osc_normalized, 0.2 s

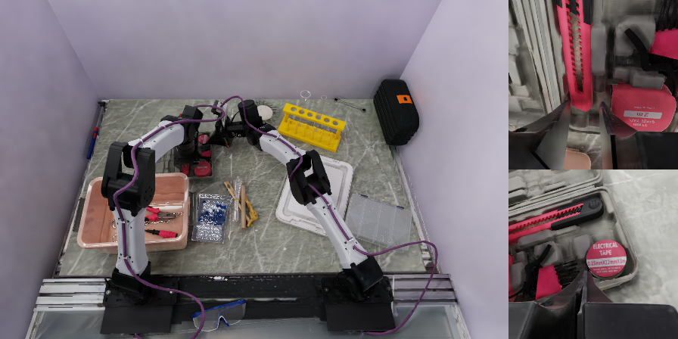R 519 142 39, 9 96 -28, 98 -13 -16, 0. L 410 216 36, 26 15 -95, 9 -99 -13, 29. Camera -166 9 965, 52 -3 -86, -2 -100 2

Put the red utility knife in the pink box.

[0.000, 0.004, -0.005, 0.000, 0.000, 0.000, 1.00, 0.001, 0.000, -0.016, 0.000, 0.000, 0.000, 0.34]
